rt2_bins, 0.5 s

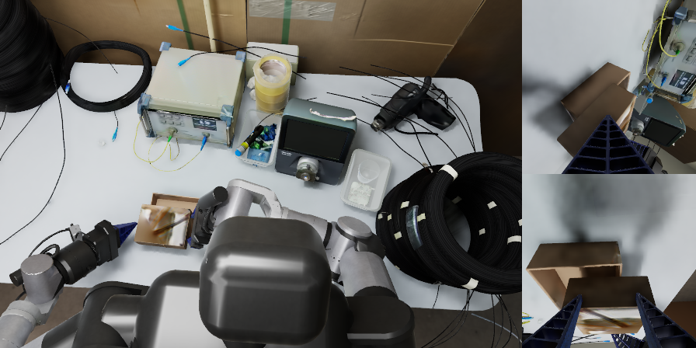R 266 185 88, 2 42 -91, -100 5 1, 64. L 269 352 87, 69 -45 -57, 62 -4 78, 0. Camera 9 -24 1224, 35 2 -93, 6 -100 0

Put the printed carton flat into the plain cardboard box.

0 128 135 130 128 128 128 98 128 121 131 128 128 128 255
